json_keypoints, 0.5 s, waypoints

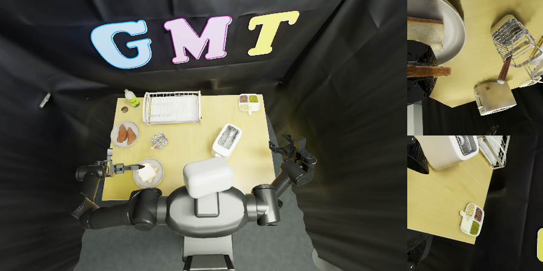R 383 -436 237, 76 32 -57, 39 -92 0, 92. L 247 405 120, 14 -91 -39, -30 -42 86, 10. Camera 35 6 1287, 34 0 -94, -3 -100 -1
{"right": {"points": [292.6, -474.9, 305.4, 361.4, -384.6, 237.1, 405.5, -488.0, 237.3]}, "left": {"points": [230.1, 514.4, 167.0, 242.3, 399.0, 132.9, 251.5, 411.8, 106.8]}}

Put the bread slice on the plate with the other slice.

{"left": {"points": [228.6, 510.6, 147.6, 242.0, 396.2, 111.6, 249.7, 406.8, 89.8]}}
